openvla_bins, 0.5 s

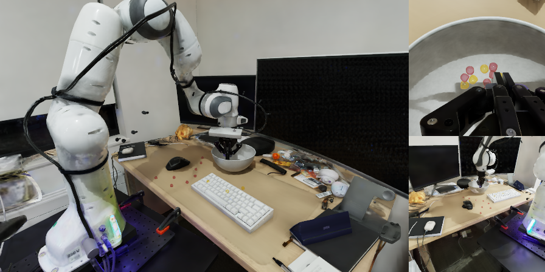R 111 108 983, 2 93 36, -94 -10 32, 7. Camera 503, -4 -94 -34

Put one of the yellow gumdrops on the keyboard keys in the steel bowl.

128 132 130 129 129 128 0
